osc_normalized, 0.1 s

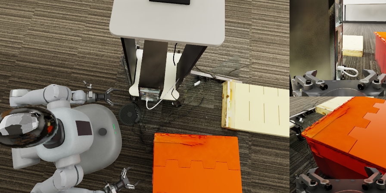R 299 -332 381, 78 22 -59, 27 -96 0, 97. L 303 223 380, 96 -13 -27, -13 -99 1, 97. Camera 404 -132 1655, 6 24 -97, 97 -23 0

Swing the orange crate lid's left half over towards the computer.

[0.011, 0.003, -0.005, -0.024, 0.005, 0.024, -0.18, 0.005, -0.040, -0.003, 0.025, -0.006, -0.023, -0.18]
